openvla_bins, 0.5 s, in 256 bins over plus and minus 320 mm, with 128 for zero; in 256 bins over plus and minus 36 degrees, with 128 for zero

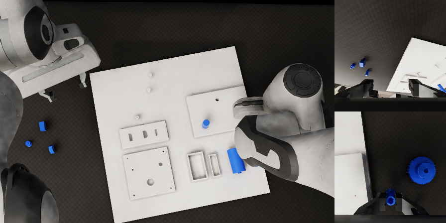R 256 3 1105, 3 21 98, 100 -6 -2, 14. L -234 -50 1051, 24 69 69, 91 -41 9, 62. Camera 1121, 0 -21 -98

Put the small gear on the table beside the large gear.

128 127 131 127 128 128 0 128 128 128 128 128 128 204
